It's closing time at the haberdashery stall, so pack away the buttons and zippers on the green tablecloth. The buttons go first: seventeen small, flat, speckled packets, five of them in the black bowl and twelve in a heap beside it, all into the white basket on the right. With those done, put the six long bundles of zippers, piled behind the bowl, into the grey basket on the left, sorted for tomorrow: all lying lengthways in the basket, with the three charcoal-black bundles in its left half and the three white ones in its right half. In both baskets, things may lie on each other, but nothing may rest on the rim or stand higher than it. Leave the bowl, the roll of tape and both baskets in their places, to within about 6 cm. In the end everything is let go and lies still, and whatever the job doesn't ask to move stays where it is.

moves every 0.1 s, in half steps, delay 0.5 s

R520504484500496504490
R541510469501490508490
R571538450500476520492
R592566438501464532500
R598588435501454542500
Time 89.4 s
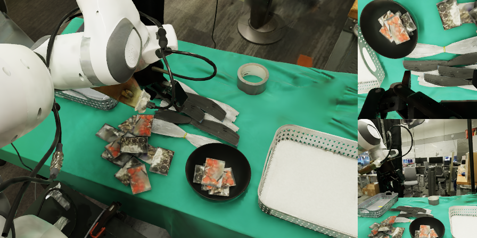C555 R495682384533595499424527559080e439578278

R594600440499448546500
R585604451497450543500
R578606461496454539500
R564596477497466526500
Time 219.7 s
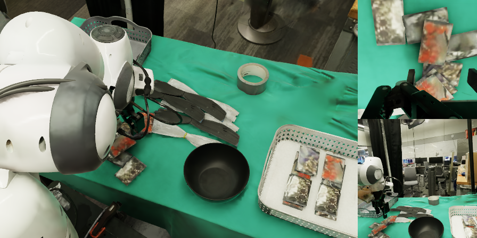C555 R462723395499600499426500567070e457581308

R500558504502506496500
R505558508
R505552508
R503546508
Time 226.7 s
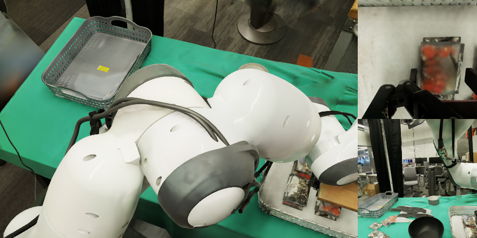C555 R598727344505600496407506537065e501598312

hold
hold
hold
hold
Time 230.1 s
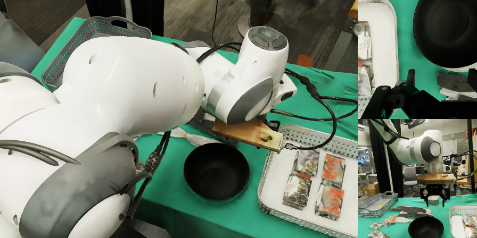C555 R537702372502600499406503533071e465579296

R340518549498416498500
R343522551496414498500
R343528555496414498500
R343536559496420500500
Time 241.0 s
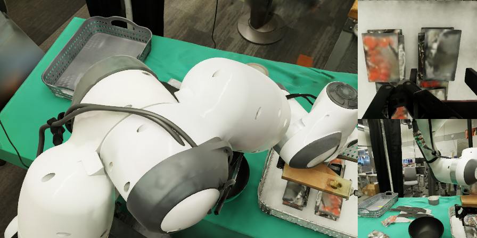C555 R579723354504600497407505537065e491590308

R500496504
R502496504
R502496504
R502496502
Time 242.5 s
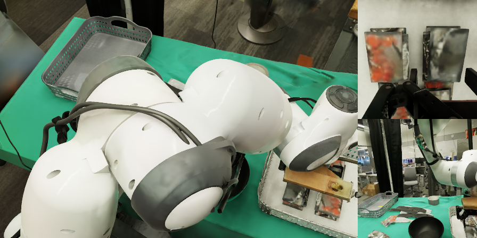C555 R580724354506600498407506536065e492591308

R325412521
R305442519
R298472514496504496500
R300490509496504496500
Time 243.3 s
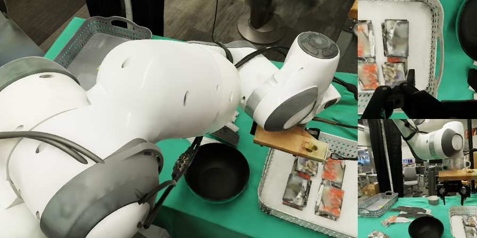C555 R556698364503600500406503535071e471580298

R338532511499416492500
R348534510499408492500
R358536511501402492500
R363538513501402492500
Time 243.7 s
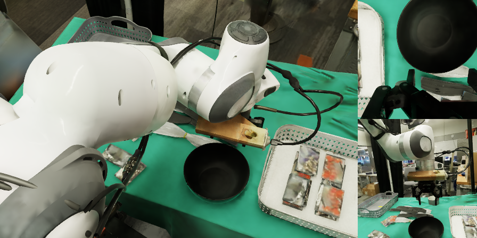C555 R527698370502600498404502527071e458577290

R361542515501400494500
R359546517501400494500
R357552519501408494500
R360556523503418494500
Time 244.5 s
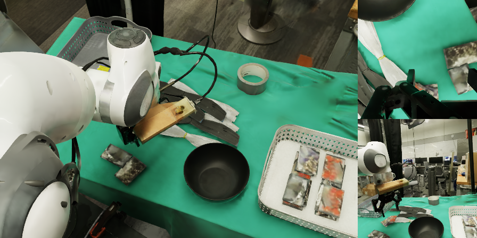C555 R480709379506600500421505438071e450577286

R455544515
R477526513
R491512513
R499502510
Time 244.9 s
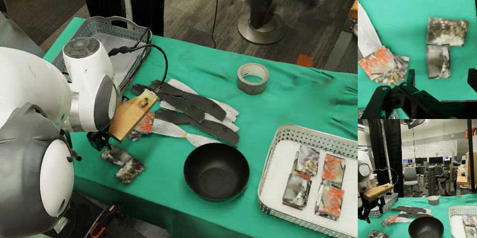C555 R459717382507600503444506417071e449577290

R501500510
R501500508
R501502506
hold
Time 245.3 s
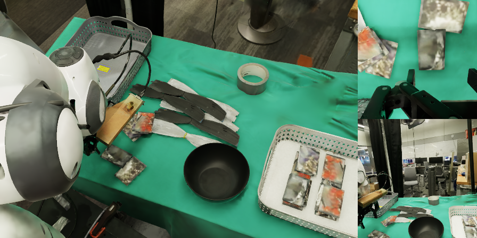C555 R451723383507600503447506415071e450578297

hold
R504502500
hold
hold
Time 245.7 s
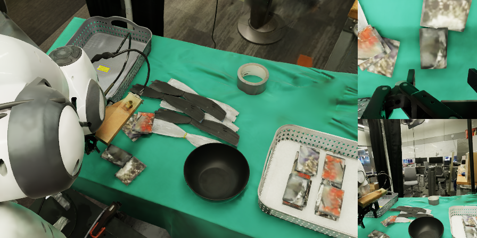C555 R451723384508600504447507415071e450578298

hold
hold
hold
R510512497492498501500
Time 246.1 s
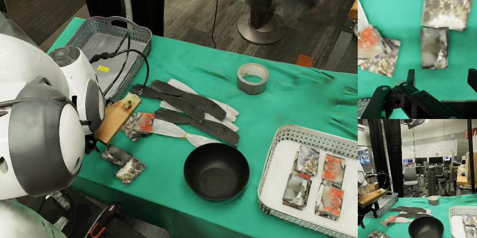C555 R451723384508600504447508416071e450578298

R518526496486496500500
R523544493482494498500
R525554493480494498500
R521558494484498500500
R516558496488500499500
R512554497492502501500
R508548499
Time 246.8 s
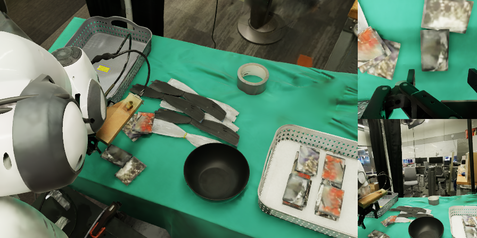C555 R452725384509600502448506415071e451579300

R508540501
R508534501
R508526501
R506522501
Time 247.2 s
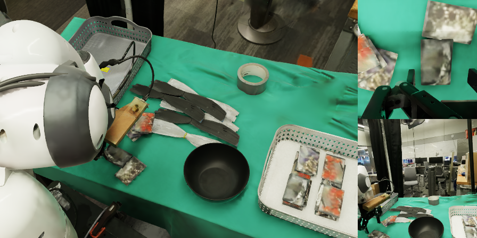C555 R455733383510599495450501414071e455581309

R506516499
R506512499
R506508499
R506506501
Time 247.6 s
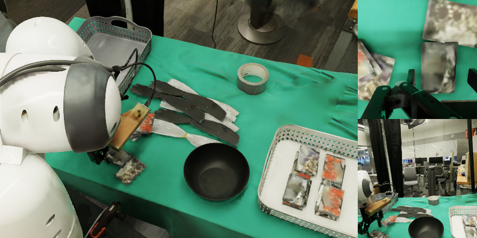C555 R455739383509599494449499414071e457583315

R506504501
R504502500
R504502500
R504502500
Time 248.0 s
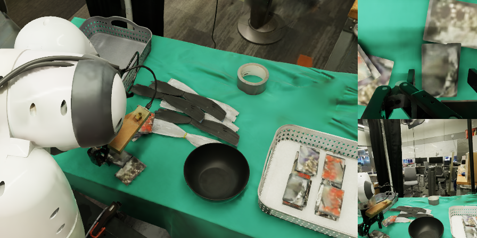C555 R456741383509599494449499414071e458584317

R504502500
hold
R498502500500500498462
R498500500500498500462
R498500500500498500464
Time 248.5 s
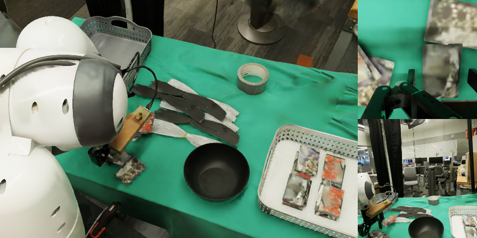C555 R456741383509599494449499414071e459585318

R500500500500500500472
R502500500500500500481
R502500498500500500485
R502500498500500500485
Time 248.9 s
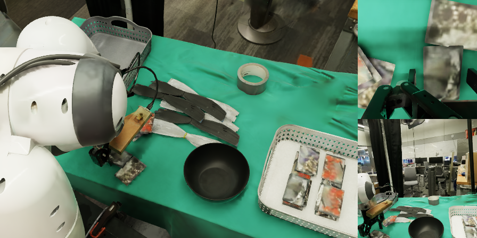C555 R456742383509599494449500414064e458585318

R502500498500500500485
R502476500
R502452500
R528422497
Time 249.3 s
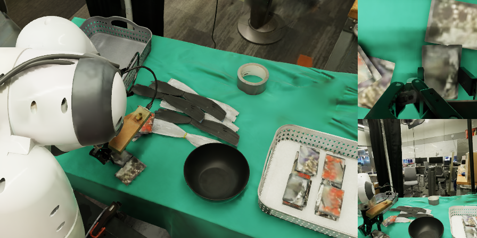C555 R456742383509599494449500414047e458584318

R551396492
R593384484
R624382475
R647392466
R657402461
R659416459
R657424461
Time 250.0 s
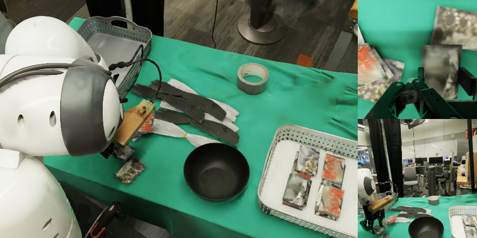C555 R460734385509599495448500414046e457582312

R655434465499506506490
R658440469501516506490
R658446473501536508490
R658452475503554508490
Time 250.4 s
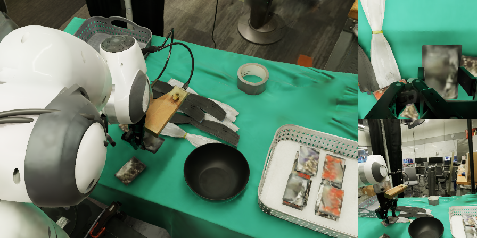C555 R483720383511599495448501414046e456578299

R659462481505572510490
R657470485507584509490
R654482490507592509490
R652488492507594509490
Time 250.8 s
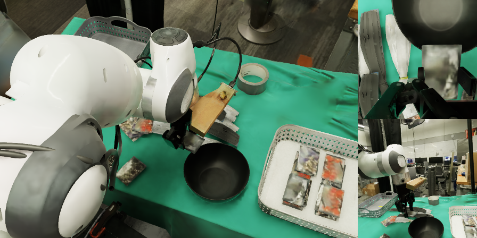C555 R506712378511599495445502417046e458578295

R652494494509596507490
R654498496509598507490
R659508497509596505490
R665514496509592505490
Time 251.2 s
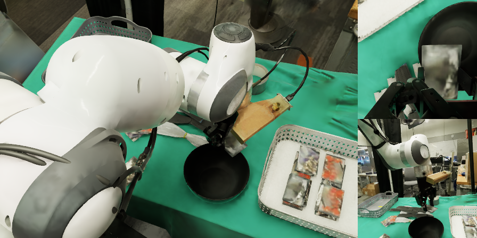C555 R536703372509599496418505443046e465579296

R667530498507580505490
R669542502507570505490
R655560505505546506490
R642574509503526508490
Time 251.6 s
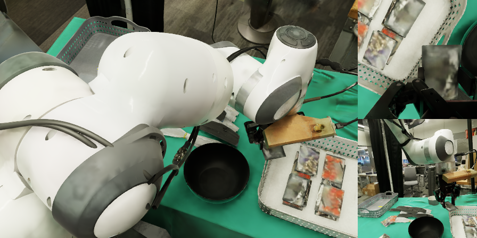C555 R561702368508600497401507489046e475582303

R612586514503512508490
R588592519503506510490
R556588520505502510490
R535580522507500509490
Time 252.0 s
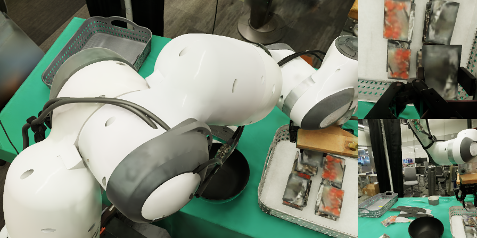C555 R586704365509600497405509529046e487590310

R516562522507498507490
R508546521509496505490
R494528517509496505518e519512490
R483514512511498505518e508496483
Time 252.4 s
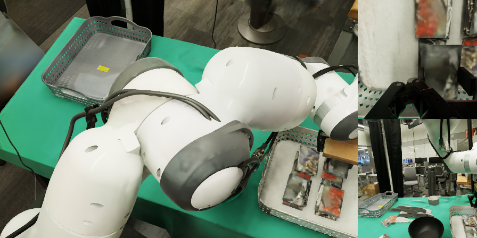C555 R603716363508600495408510537046e500601317

R483504508509498505518
R484500504507498505511
R483500506507498505500
R483498506507498505500
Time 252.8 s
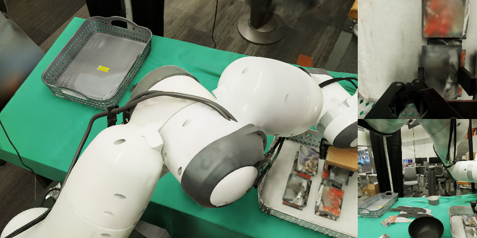C555 R606726363507600494408509537046e505608321

R483498506507498505500
R483498506507498505500
R484498504506498503500
R486496501504498504500
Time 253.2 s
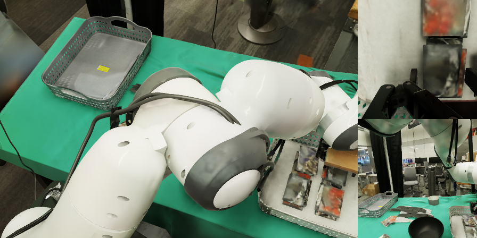C555 R606727364507600495408508538064e506609320

R488496499
R492496501
R494498501
hold
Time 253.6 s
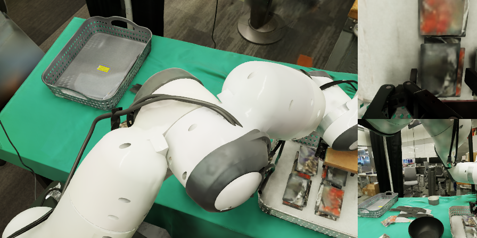C555 R606728365506600496408507538064e507608320

hold
hold
hold
hold
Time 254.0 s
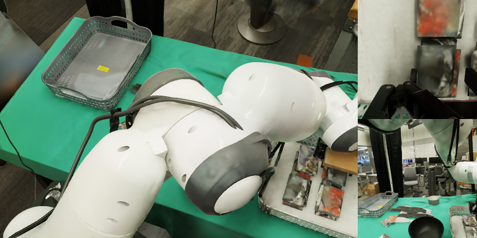C555 R604727364505600497407506537064e507607318

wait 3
R498470502500500500506
R494438503500500500506
R464402504500500500505
R432376503
R382380503496504502500
R345394499494510503500
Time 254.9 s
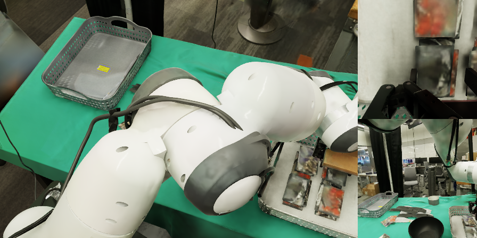C555 R604727364505600498407505537065e506606318

R316422494492514503500
R303446485490516501500
R301466479490516501500
R302478477492516499500
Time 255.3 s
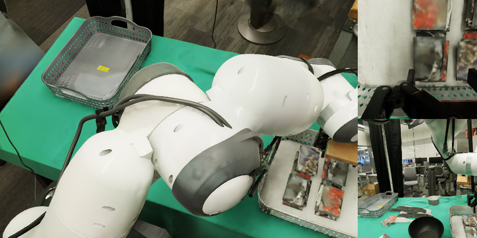C555 R601715367506600500407505536070e501601316

R309488480494516497500
R313494484495516494500
R315500486495514492500
R318504487497512492500
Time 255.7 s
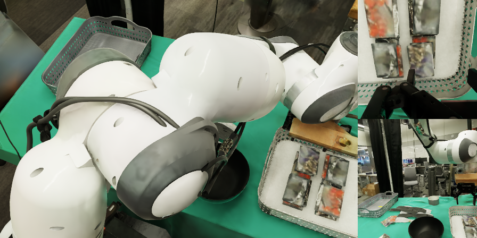C555 R581704370504600500408503540070e487589310

R322508487497510492500
R326510489497506492500
R330514490499506492500
R332518492499504492500
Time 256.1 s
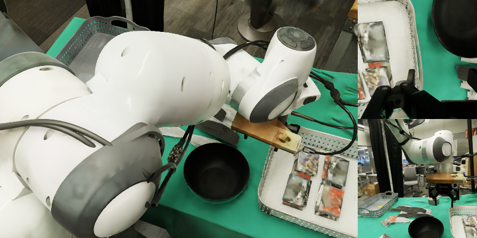C555 R548703370501600498411502546070e471581301

R332522494499504492500
R333526496501504494500
R339530497502506496500
R347532498504506496500
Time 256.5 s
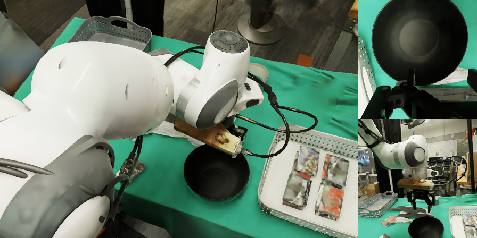C555 R519706371500600496413502548070e460577292

R365532500504506496500
R379532501504506498500
R402534502502506498500
R420538505502506498500
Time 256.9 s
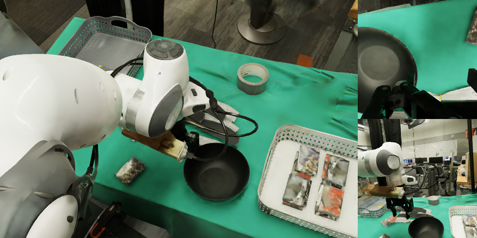C555 R493712370502600495412505548070e452577286

R449528510502506500500
R471518511500506500500
R485506514500506502500
R492500517
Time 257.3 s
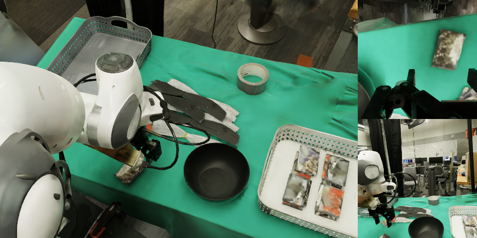C555 R472719369504600495412505548070e448577285

R492498517
R492496517
R492498517
R492498515
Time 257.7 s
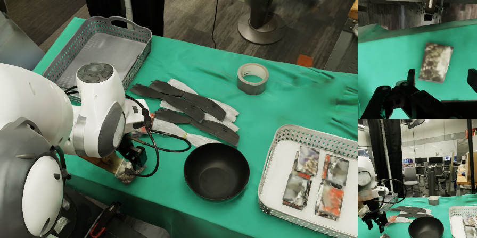C555 R465723367504600496413506548070e447577286

R493498511
R497500506
hold
hold
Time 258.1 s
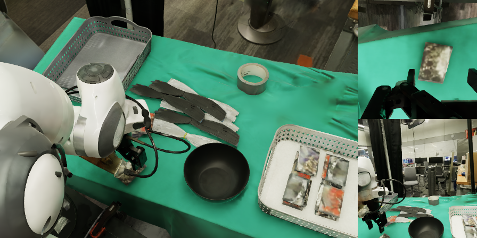C555 R465723368504600496413506549070e448577287

hold
R502498496
R502498496
R502498496
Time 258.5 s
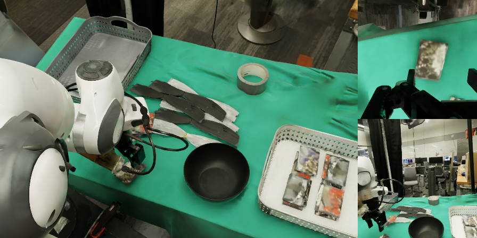C555 R464723370504600497414505550070e448577288

R502498496
R502498496
R502498498
R502498498
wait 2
R502496500
R502496500
R502496500
R508516501504512498500
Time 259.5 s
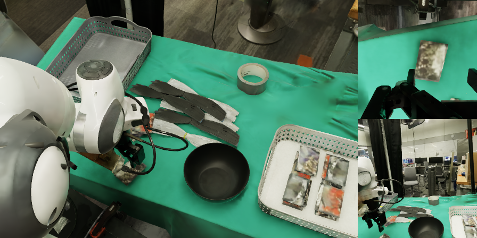C555 R463723369504600496414505550070e448577289

R514534502506526497500
R519558504508532495500
R520578502508530495500
R514586499504520498500
R504586500502512500500
R498572502
R494560505
R493546507
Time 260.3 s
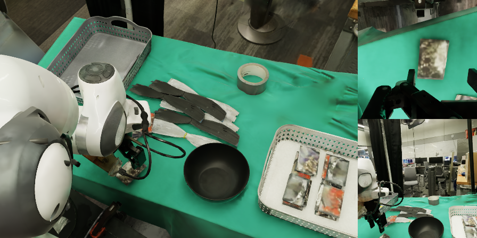C555 R465725370505600498420505560070e450577291

R493536511
R495528511
R497524510
R497520510
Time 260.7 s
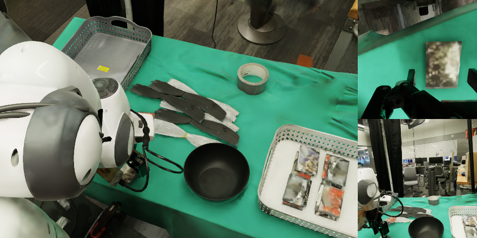C555 R467735369506600498425506566070e455579301

R497518508
R497516508
R497516508
R497514508
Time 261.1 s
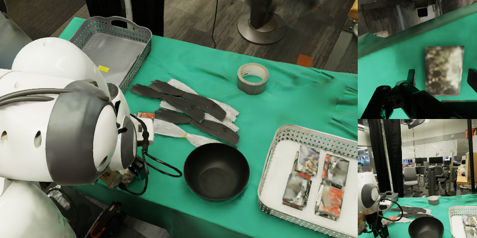C555 R467739369506600497425507566070e458580306

R495514509
R496514504
R498510502
R500506502500500502462
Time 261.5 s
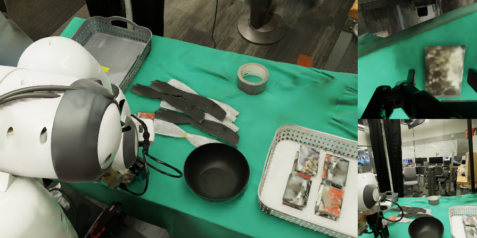C555 R467740369506600497425507566070e459580307

R500500502500500500462
R500498502500498500464
R500496500500498500473
R500500500500500500500
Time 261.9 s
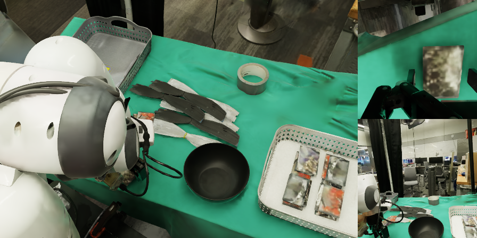C555 R467741370506600499425505566070e460581309

R500500500500500500504
hold
hold
R500500498500500500481
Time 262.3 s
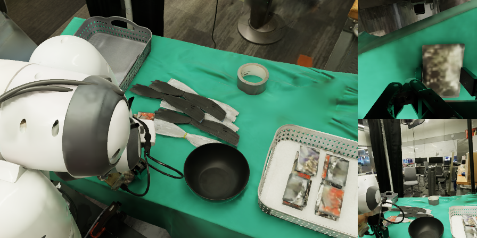C555 R467741370505600499425505566049e461581310

R500498498500500500480
R500498498500500500483
R500498498500500500485
R500500498500500500485
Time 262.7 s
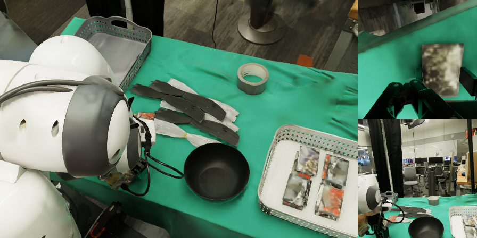C555 R467741371505600499425505566051e461581310

R500500498500500500485
hold
hold
R498474498
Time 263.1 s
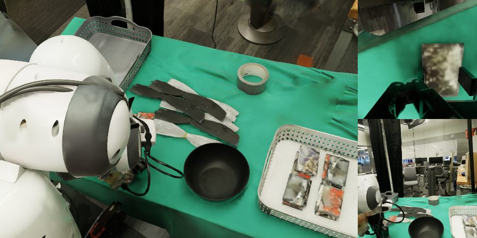C555 R467741371505600499425504566047e461581309

R498450498
R514414499
R532382495498494498490
R567360491498488496490
R593350490500482498490
R621358487500476498490
R637372487498472502490
R648394488498470504490
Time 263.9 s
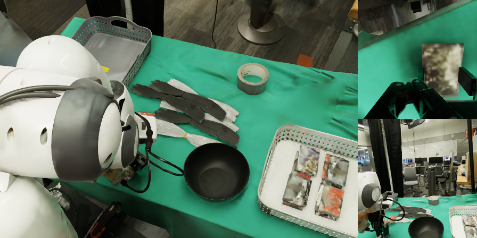C555 R468737372504600499426503567047e458580305

R652412492496468504490
R656430493494466505490
R659440497494466505490
R663456503494468505490
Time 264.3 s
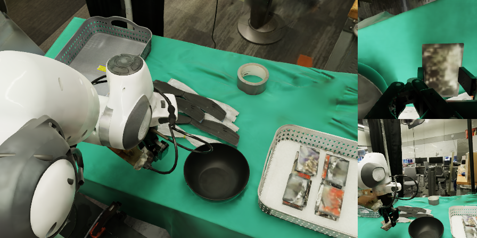C555 R484718372507600499421506562047e450577289

R666468506492470505490
R670482510492476505490
R672492514494482505490
R673506516495488507490
